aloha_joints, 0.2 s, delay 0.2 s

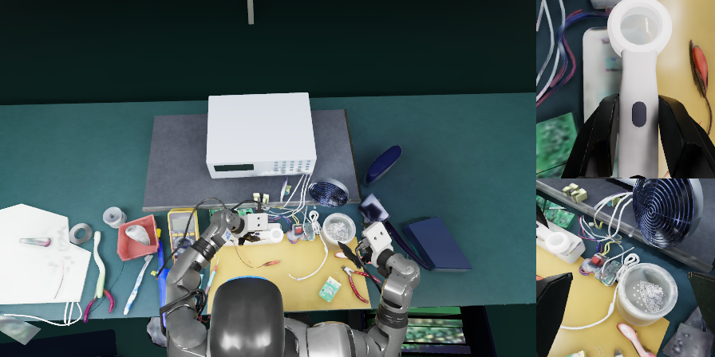R joints -5 -42 -43 -27 14 58 72, 252 -257 220, 70 48 -53, 56 -83 -2, 82. L joints -62 27 -48 25 -3 31 -62, 305 -5 71, -4 -56 -83, -100 3 3, 26. Camera 22 -18 1067, 43 -2 -90, -4 -100 0
[-1.080, 0.475, -0.844, 0.439, -0.046, 0.537, -1.085, 0.32, -0.084, -0.726, -0.750, -0.472, 0.237, 1.015, 1.258, 1.00]

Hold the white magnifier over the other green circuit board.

[-1.053, 0.357, -0.911, 0.250, -0.033, 0.721, -1.014, 0.00, -0.084, -0.726, -0.750, -0.472, 0.237, 1.015, 1.258, 1.00]
